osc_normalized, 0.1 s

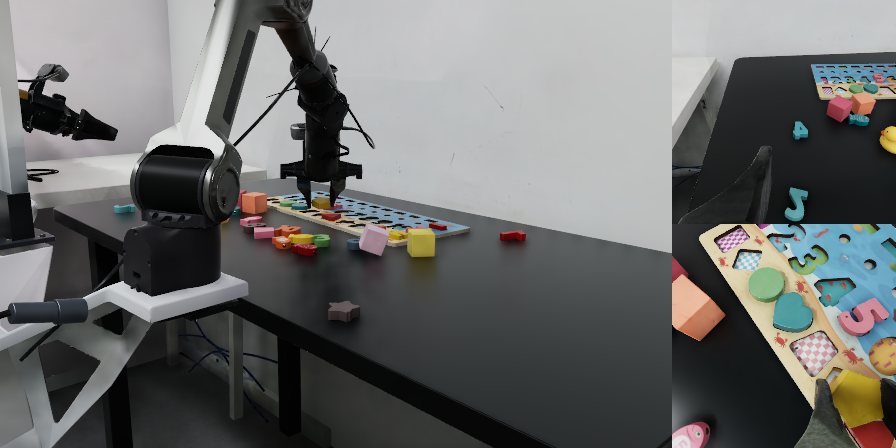R 448 -20 40, 38 42 -82, 75 -67 0, 33. L 175 275 163, 94 -12 -33, -14 -99 -2, 100. Camera -338 -869 261, 68 70 -23, 72 -70 0

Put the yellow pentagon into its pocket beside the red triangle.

[0.008, 0.007, -0.013, 0.013, -0.013, 0.004, 0.44, 0.000, 0.000, 0.000, 0.000, 0.000, 0.000, -1.00]
